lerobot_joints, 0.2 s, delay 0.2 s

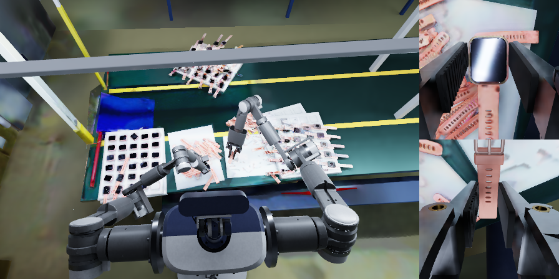R joints -36 87 55 -62 47 117 63, 464 -135 107, -29 12 -95, -45 -89 2, 17. L joints -115 -97 154 -110 -21 104 -5, 406 7 103, 14 -34 -93, -94 -33 -2, 35. Camera -88 11 1314, 48 -2 -88, -5 -100 0
{"right_j1.pos": -36.0, "right_j2.pos": 87.0, "right_j3.pos": 55.4, "right_j4.pos": -61.5, "right_j5.pos": 46.7, "right_j6.pos": 117.3, "right_j7.pos": 62.6, "right_grip.pos": 22, "left_j1.pos": -115.1, "left_j2.pos": -97.1, "left_j3.pos": 153.8, "left_j4.pos": -109.8, "left_j5.pos": -20.8, "left_j6.pos": 103.7, "left_j7.pos": -4.7, "left_grip.pos": 47}

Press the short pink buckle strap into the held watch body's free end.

{"right_j1.pos": -49.0, "right_j2.pos": 86.7, "right_j3.pos": 65.0, "right_j4.pos": -82.2, "right_j5.pos": 42.5, "right_j6.pos": 116.8, "right_j7.pos": 102.0, "right_grip.pos": 0, "left_j1.pos": -114.1, "left_j2.pos": -98.1, "left_j3.pos": 152.8, "left_j4.pos": -109.8, "left_j5.pos": -19.6, "left_j6.pos": 104.6, "left_j7.pos": -3.4, "left_grip.pos": 0}
